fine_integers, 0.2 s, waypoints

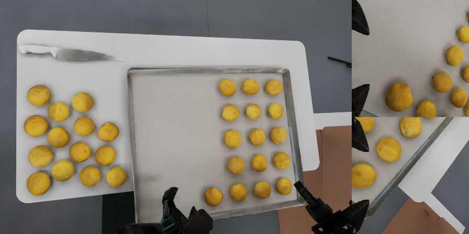R 267 -459 123, 35 -35 -87, -71 -71 0, 82. L 261 -17 69, 38 -43 -82, -76 -65 -1, 83. Camera 449 196 857, 11 -23 -97, -2 -97 23
26655,-45934,12337,26397,-10964,7084,8249,26088,-1707,6927,25270,-11634,8002,8349

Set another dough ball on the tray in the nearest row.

26654,-45922,12332,26398,-10964,7084,8259,26962,5171,6891,26045,-10257,8415,8342
